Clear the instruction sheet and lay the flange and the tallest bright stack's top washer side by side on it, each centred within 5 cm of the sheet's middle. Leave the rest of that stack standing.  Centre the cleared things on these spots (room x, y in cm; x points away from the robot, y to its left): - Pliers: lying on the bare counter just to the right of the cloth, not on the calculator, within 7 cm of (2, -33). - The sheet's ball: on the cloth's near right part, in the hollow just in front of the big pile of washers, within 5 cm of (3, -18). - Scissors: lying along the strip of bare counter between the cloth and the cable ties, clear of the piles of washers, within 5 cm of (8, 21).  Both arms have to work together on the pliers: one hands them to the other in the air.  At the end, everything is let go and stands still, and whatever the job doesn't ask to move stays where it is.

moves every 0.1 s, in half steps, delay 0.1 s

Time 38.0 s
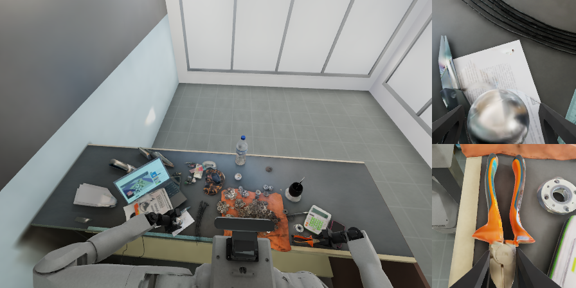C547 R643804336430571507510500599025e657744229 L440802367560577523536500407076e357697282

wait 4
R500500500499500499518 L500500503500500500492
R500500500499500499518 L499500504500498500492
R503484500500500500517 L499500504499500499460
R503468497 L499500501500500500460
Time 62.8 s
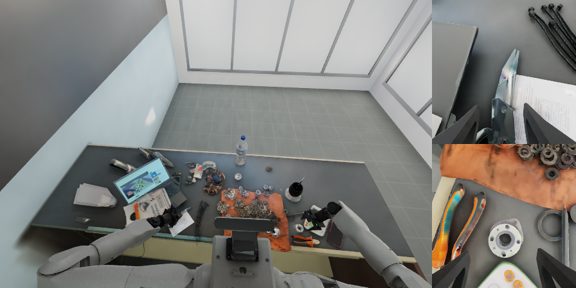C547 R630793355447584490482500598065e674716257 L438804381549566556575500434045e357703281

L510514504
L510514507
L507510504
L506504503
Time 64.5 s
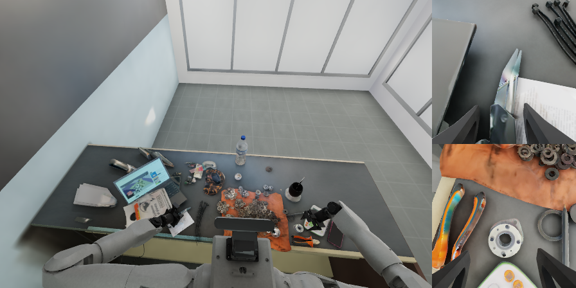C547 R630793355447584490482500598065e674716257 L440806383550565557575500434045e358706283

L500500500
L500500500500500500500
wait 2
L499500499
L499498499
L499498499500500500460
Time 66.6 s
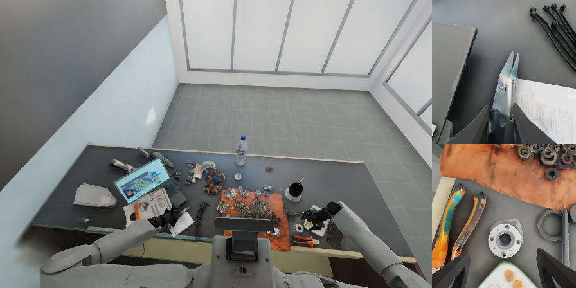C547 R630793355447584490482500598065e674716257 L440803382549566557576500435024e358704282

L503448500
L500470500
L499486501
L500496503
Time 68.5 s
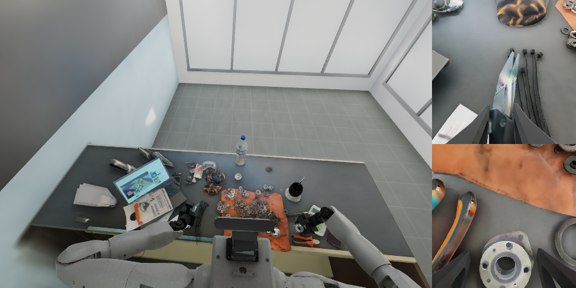C547 R625807355446584490482500598065e671726259 L462793380525565571594502465024e361716292

R501498504 L578506484500480497490
L586508481499480496490e550598549
L581512484497484489490e552622501
L555516484497490492490e551642435
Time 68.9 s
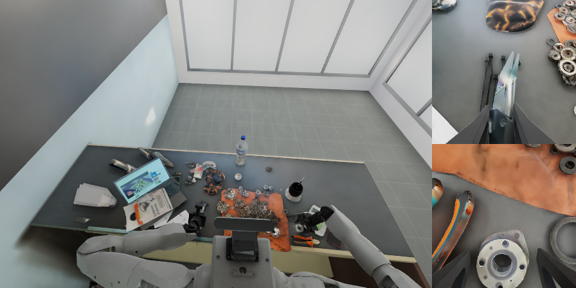C547 R626806355447584491482499598065e672726259 L476793379515564575598501480024e368730301

L545518480497496494490e548638415
L530518482497494497490e541618419
L524514484497494497490e538602428
L518516484497494497490e532586436
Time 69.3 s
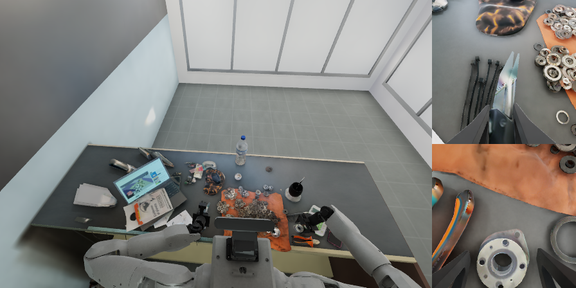C547 R626806356447584491482499598065e672726259 L481793378517563575598499479024e372740298

L510518484496494499490e525568446
L504516484496496499490e518548456
L503516486e513532470
L503516486
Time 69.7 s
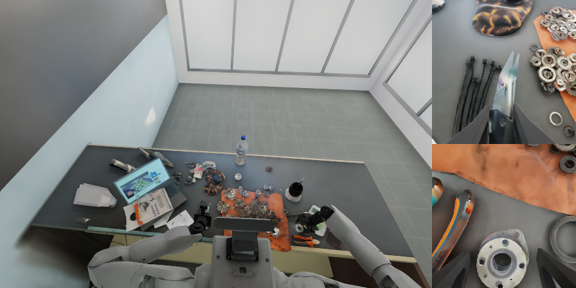C547 R626806356447584491482499598065e672726259 L482793378516564575598498481024e375747294

L501510490
hold
hold
hold
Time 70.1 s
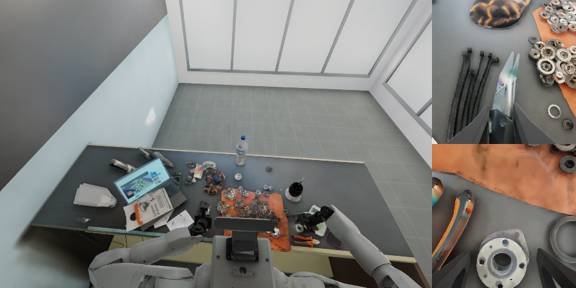C547 R626806356447584491482499598065e672726259 L483795376517565574598497481024e375749292

hold
hold
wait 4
L506506497500494503490
L510504499
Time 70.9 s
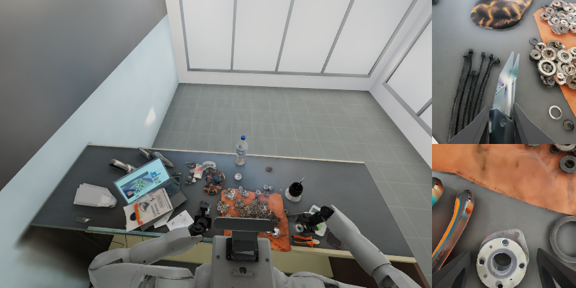C547 R626806356447584491482499598065e672726259 L482795377516564575598498481024e376750291

L523518489499490501490e601646372
L532536476493486501490e642674343
L534542474493482501490e678684324
L530548479493480501490e690674323
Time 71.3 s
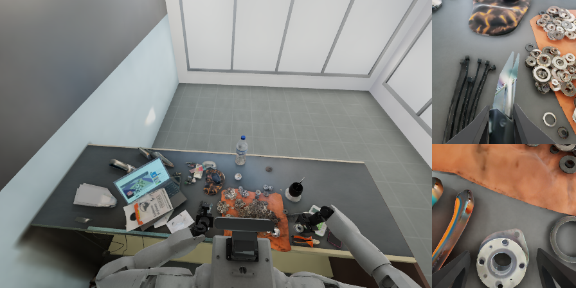C547 R626806356447584491482499598065e672726259 L486794378515563577598499482024e385763281

L524554479492478503490e685652334
L517558477492480503490e673628345
L510558479492482503490e656602359
L506556480493486501490e637580376
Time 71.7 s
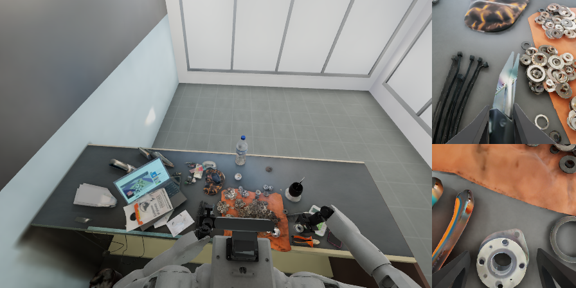C547 R626806356447584491482499598065e672726259 L489797377510563577599500487024e398776269

L504554482492488500490e616560395
L506548483492492500490e593542415
L508540486493496499490e569528439
L511526489
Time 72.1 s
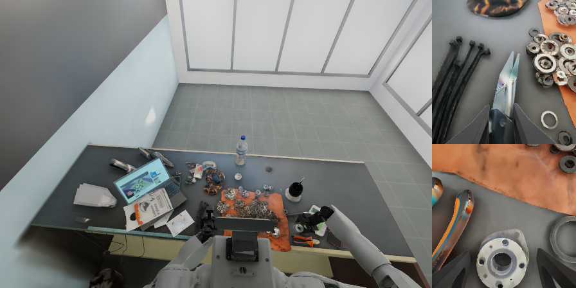C547 R626806356447584491482499598065e672726259 L489804376505565576600502492024e414785255

L507512496
Le507502493
Le507502493
hold
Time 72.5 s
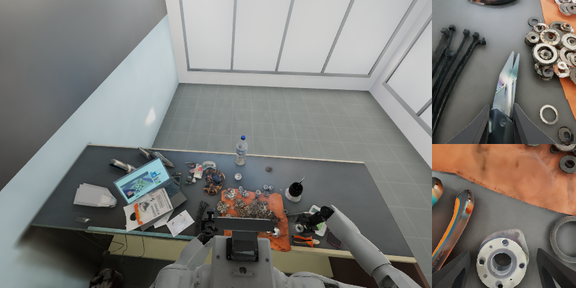C547 R626806356447584491482499598065e672726259 L489806375505565576600501493024e418787252

L504502496
L503500497
L503500497
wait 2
R500498500500500500460 L501502499500500500516
R501498499500500500460 L500500500500500500516
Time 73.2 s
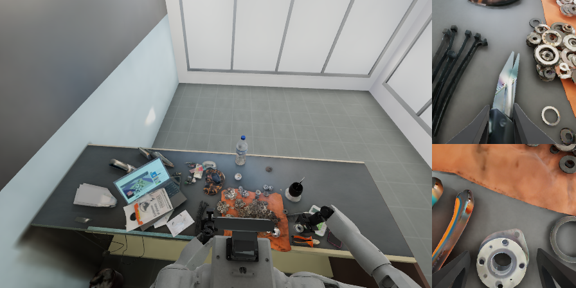C547 R626806356447584491482499598058e672726259 L489806375505566575600501493024e418787251

R500500497500500500460 L500500500500500500515
R499502499500500500460
R499502499499498501460
R500500500501500501460
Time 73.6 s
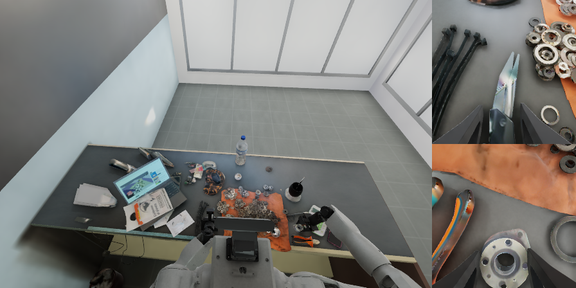C547 R626806355447584490482500598045e672725259 L489806375505566575600501493038e418787251

hold
R499476499 L496470501501504499500
R499452499 L492442500503510500500
R500436500 L487420501506512500500
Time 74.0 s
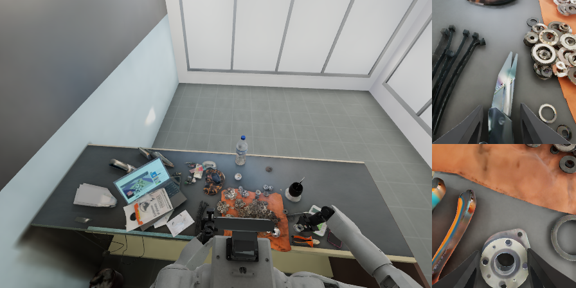C547 R626804355446584491483499598045e672723259 L489804374507566575600500491038e418787252

R504450499 L483422503504512501500e487494504
R500466492 L492454503503508500500e501500499
R496490487 L499482501
R493504484 L507504493
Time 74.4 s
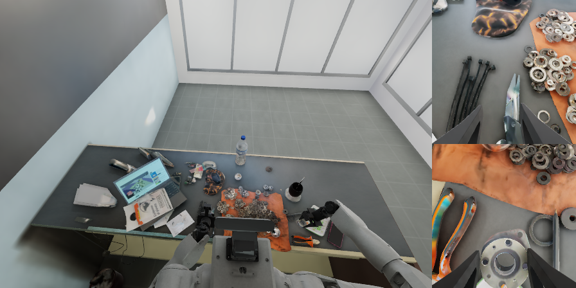C547 R627793357448585493482497598045e675712260 L486790376511563577599501484038e415785253

R494506492 L501506496
R496500499
R496496501
R497494503
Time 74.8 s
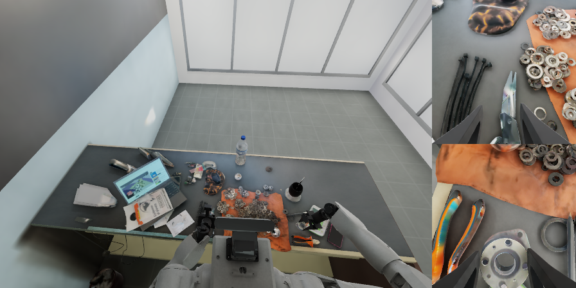C547 R627795355447584491482500598045e675712260 L487791375512564576599501484038e415785252

R497496503
hold
hold
hold
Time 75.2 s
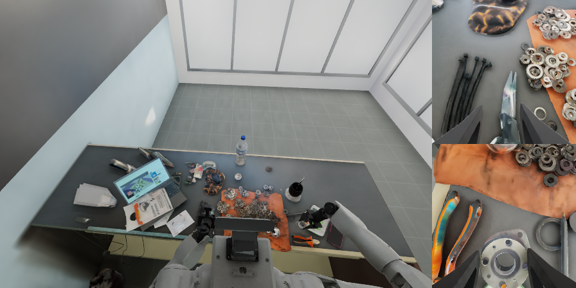C547 R627794356447584491482499598045e675712260 L487791375512564576599501484038e415785252

hold
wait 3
R475486503500498500490e504480516 L475494494501508499500
R459476507e504480521 L450488490503516497500
R462472510499496499490 L448494490503512503500
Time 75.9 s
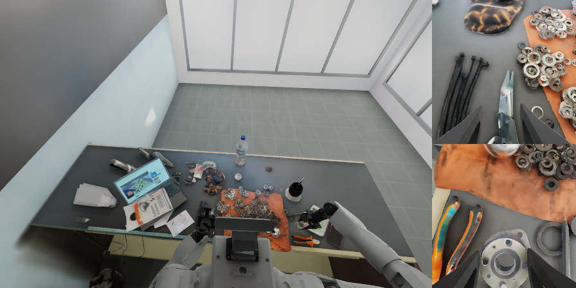C547 R623794354446584490482500598045e675711260 L486791374517564575598498481038e412783252

R470468518503496497490 L446492486506514503500e390420498
R472470520 L477496486501512499500e421440506
R455470520 L455490483503516500500e394408502
R462480513503498503490 L458490494503512503500
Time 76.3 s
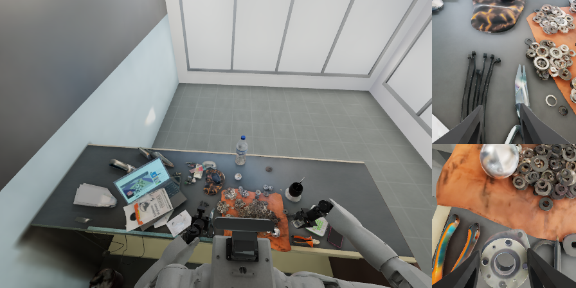C547 R617789356448585489481501598045e675713262 L478790373523562575596497473038e396772251

R453478513503496503490 L450490487504516501500e414408493
R466484509 L469498483501512499500
R451480516 L459498482503512500500e435418486
R466490511 L466498486501512501500
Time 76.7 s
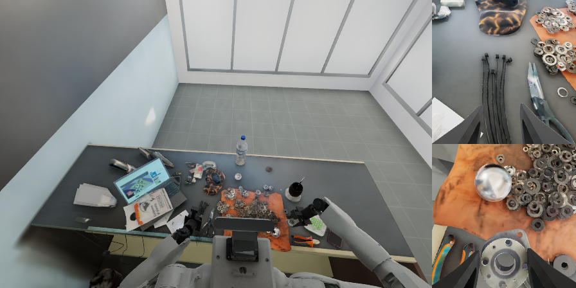C547 R609787357447584488479500598045e673721263 L470787372529559575594498466038e382758250

R453490513503496500490 L455498480500516500500
R441492509 L443494478503520497500
R448486513 L448494482503516497500e460420466
R441486514503496503490 L441496475501522499500e472420449
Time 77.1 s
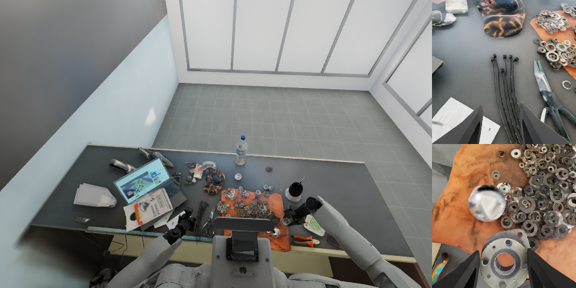C547 R597786358447584488477500597045e669731266 L463784370537556574590497457038e373744246

R441494512 L428494473504524499500e488434427
R425494519503496500490 L414492471506528497500e505448409
R442494510 L426496472503522497500e518474414
R446492514e485526533 L415496469503522497500e528484409
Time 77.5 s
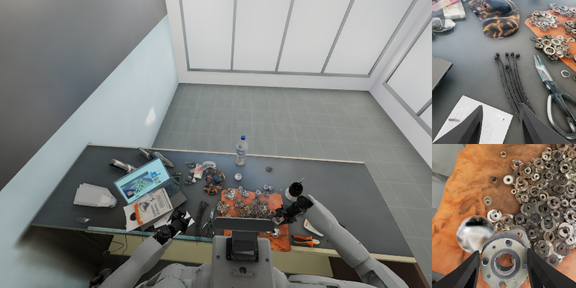C547 R587786359448584486475501597045e665740271 L455782368546553571585497447038e372737239

R442494516503498500490e482524538 L411498468503520497500e541504411
R429490517504496499490 L415502472503518497500
R446490514 L450504485501510496500
R445492513501496501490 L452496489503510497500e534530469
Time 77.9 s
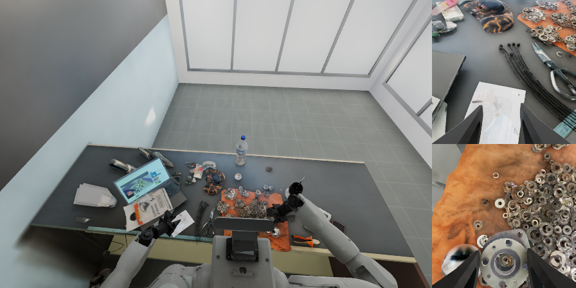C547 R576786361448584485474501596045e661746277 L440780364558550565576497435038e378737225

R441496512 L445488485504518499500e535534473
R424494517503496500490e470528552 L425480488508518494500
R443494509e485510538 L439494499506506497500
R448490513 L450496493501510499500e523532494
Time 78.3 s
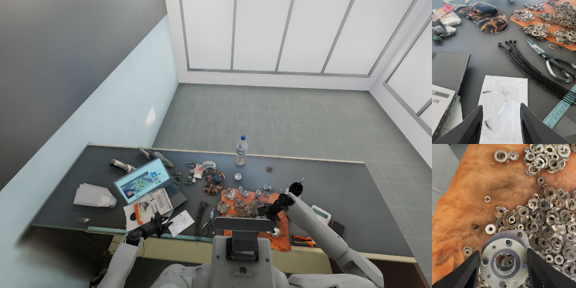C547 R564786361448584483471502596045e656753284 L429778361566547559568498427038e382741221

R444490520503498500490 L453488482501520496500e530542498
R424494514 L429478492508518494500
R441498506e478512540 L441490500507508499500
R448500510503498500490e480504540 L453492493504512499500e518536513
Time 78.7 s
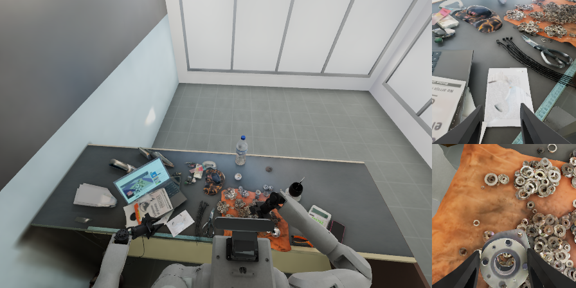C547 R550786363448583482469501595045e649757293 L416776358574543552559498419038e385746222

R448496516504498499490 L449486486506518497500e523548520
R432494520504498499490 L428480490508520494500
R443494512 L439488502506508497500
R443500509 L465492499503508500500e517540525
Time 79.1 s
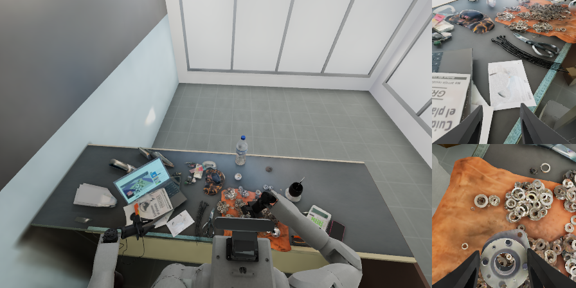C547 R540785364449584483467500595045e645759300 L407774355580540545549499413038e387751225

R442502510e470506544 L475488494504512499500e524550527
R427502514501498501490e461506554 L459484499507510496500e517542531
R448494510 L463490503506504497500
R448494513 L486496503
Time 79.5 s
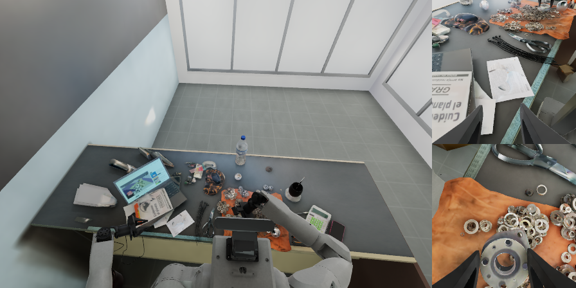C547 R528787364449584481466501594045e638762307 L401772354584538539543500410038e389756229

R442502513
R425504513 L504498501
R442500504 L503496500e507512507
R445500507 L501498501e507514507
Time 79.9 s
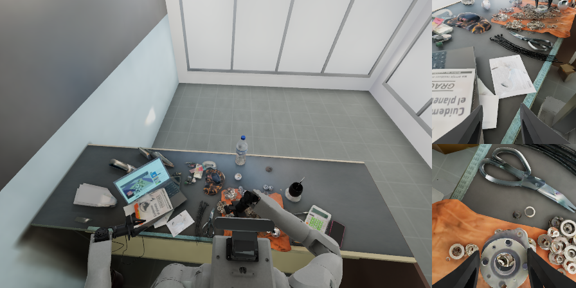C547 R517787366449584481466501594045e630765313 L400772354584538539542500409038e388756229

R441504512e459504538
R427506514e446506545
R443498506
R445498507
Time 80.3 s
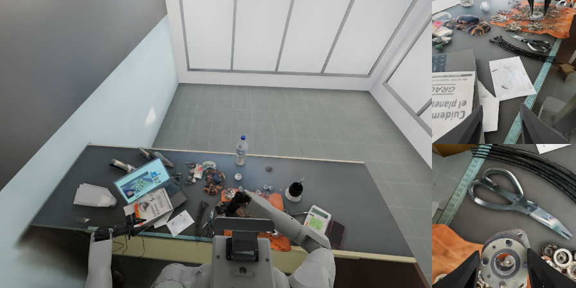C547 R505788366449584481466501594045e621767319 L400771354584538539542501409038e389757230

R441504512
R425508513
R441502503
R443500503
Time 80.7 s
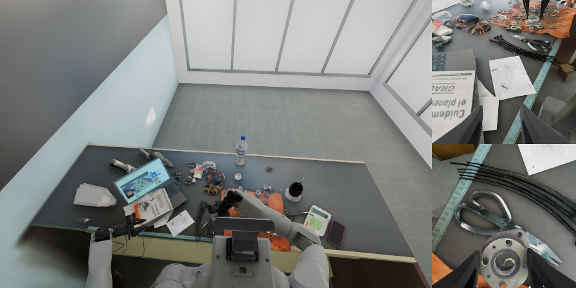C547 R492789367448583481465501594045e611770324 L400772354584538539542501409038e389757230

R439504510
R427506514
R442500507
R443502503
